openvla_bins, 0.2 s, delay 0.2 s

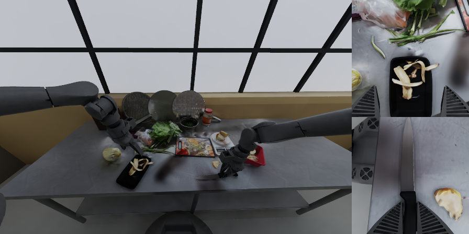R 308 368 635, -17 84 52, -11 -54 84, 24. L -264 210 604, 6 75 66, 94 18 -29, 119. Base. Camera 672, 0 -84 -54

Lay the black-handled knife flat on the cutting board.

125 122 122 125 128 128 31 128 128 128 128 128 128 253 128 128 128
